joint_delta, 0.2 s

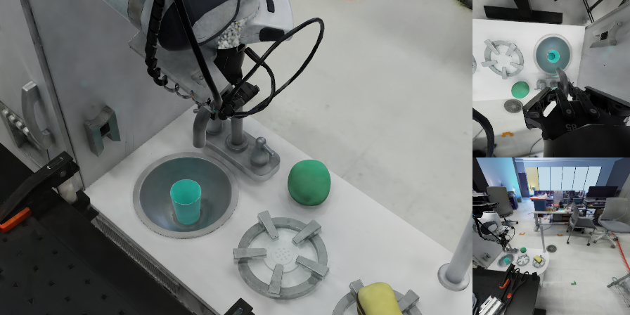R joints 13 60 3 -96 13 158 -2, 609 187 150, -1 14 -99, -8 99 14, 20. Camera 160 -316 885, 44 44 -79, 71 -70 0

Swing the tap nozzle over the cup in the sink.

R499497498495502500497541
